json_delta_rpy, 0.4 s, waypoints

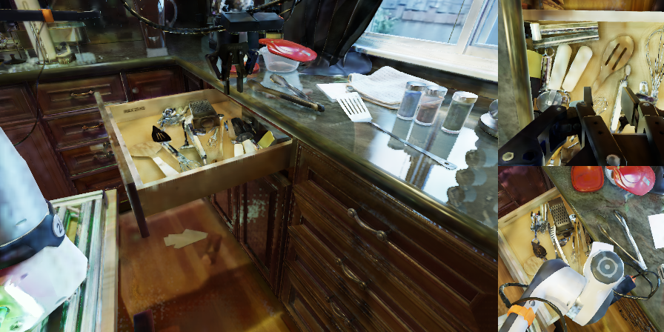R 440 274 70, -1 -1 -100, -99 -16 1, 30. Camera 220 -392 293, 31 78 -55, 93 -37 0

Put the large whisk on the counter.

{"arm": {"position": {"x": -127.7, "y": 78.9, "z": -36.9}, "rotation": {"roll": 0.4, "pitch": -0.4, "yaw": 2.1}}}
